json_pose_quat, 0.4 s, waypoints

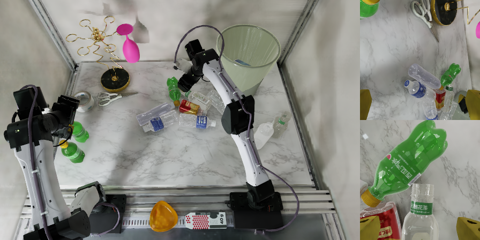R 515 -47 130, 30 30 -91, 82 -57 8, 65. L 236 346 302, 65 -3 -76, 72 -31 62, 78. Camera -164 -10 951, 50 0 -87, -1 -100 -1
{"right": {"position": [0.515, -0.047, 0.130], "rotation": [0.064, -0.863, -0.457, -0.205], "gripper": 0.065}, "left": {"position": [0.236, 0.346, 0.302], "rotation": [0.214, 0.763, 0.545, 0.273], "gripper": 0.078}}

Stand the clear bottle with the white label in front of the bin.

{"right": {"position": [0.512, -0.054, 0.100], "rotation": [0.075, -0.862, -0.471, -0.173], "gripper": 0.066}, "left": {"position": [0.237, 0.347, 0.302], "rotation": [0.214, 0.764, 0.545, 0.272]}}
